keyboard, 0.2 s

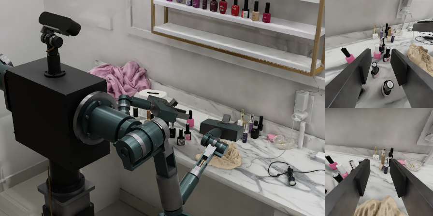R 280 930 1811, 44 21 87, 89 1 -46, 33. L 93 931 1896, 87 39 30, 32 0 -95, 31. Base. Head 0 37. Camera 1061, 0 43 90, 100 0 0

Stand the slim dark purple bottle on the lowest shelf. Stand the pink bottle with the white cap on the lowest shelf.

R> x1 B 10 -1 -0.1
